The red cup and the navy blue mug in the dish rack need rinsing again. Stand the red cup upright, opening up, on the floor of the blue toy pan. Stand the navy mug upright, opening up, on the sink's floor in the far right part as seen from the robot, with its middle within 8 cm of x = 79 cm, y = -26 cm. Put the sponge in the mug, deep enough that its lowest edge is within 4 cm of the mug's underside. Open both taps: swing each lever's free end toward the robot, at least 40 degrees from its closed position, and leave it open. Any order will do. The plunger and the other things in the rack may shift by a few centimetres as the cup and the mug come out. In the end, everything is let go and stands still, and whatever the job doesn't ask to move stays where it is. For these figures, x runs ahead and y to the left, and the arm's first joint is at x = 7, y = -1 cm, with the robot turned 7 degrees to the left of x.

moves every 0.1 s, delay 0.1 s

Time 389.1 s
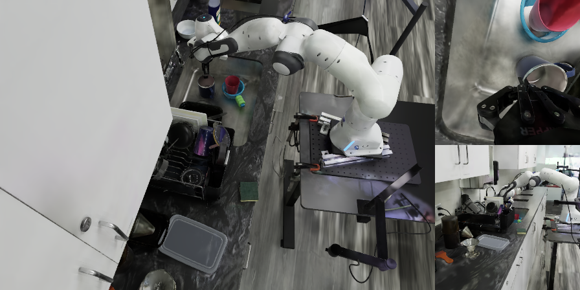C560 R484812535499600495512495401007e568697467

R502469499500500500540
R505446497500500500540
R515432484500498499540
R527427471500497497540
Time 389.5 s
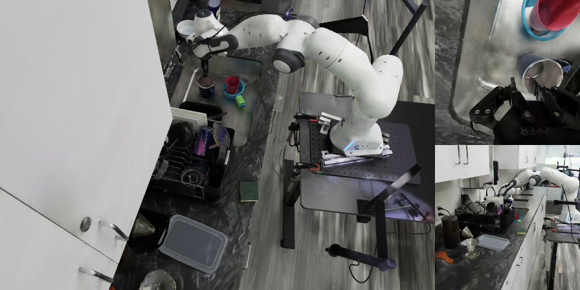C560 R482799536497600497513497401050e569687464

R536441458500495496540
R541456451499493495534
R544470449500493496524
R538482460500493497515
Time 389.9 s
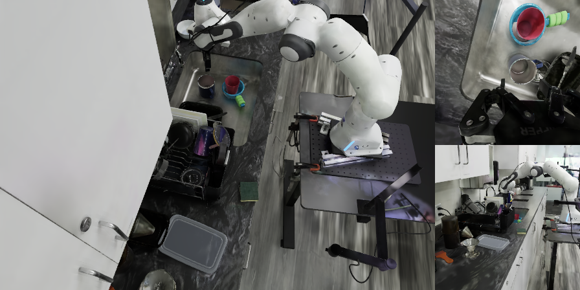C560 R489784525502600496517496401086e572670458

R536484463501493498505
R535483465502492499500
R535480463503492500500
R529483468502493500500
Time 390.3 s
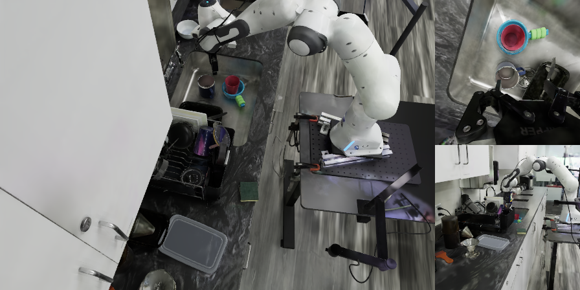C560 R497779515506600497521496402088e576658451

R530481466502493500500
R530480465502492500500
R532478463503492500500
R527482469503493501500
